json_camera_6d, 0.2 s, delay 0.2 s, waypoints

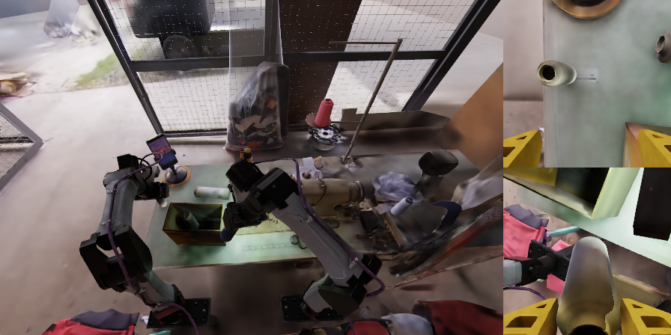R -46 164 587, -42 55 72, 86 -2 52, 36. L -391 108 809, -1 29 96, 100 -8 4, 62. Camera 1196, -2 -64 -77
{"right": {"position": [-0.046, 0.164, 0.587], "rotation": [-0.301, -0.833, 0.463, 0.856, -0.022, 0.517], "gripper": 0.036}, "left": {"position": [-0.391, 0.108, 0.809], "rotation": [-0.086, -0.953, 0.291, 0.996, -0.079, 0.036], "gripper": 0.062}}

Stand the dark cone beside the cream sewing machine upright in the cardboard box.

{"right": {"position": [-0.117, 0.136, 0.604], "rotation": [-0.022, -0.889, 0.457, 0.927, 0.154, 0.343], "gripper": 0.000}, "left": {"position": [-0.423, 0.106, 0.836], "rotation": [-0.040, -0.960, 0.276, 0.999, -0.041, 0.002], "gripper": 0.063}}
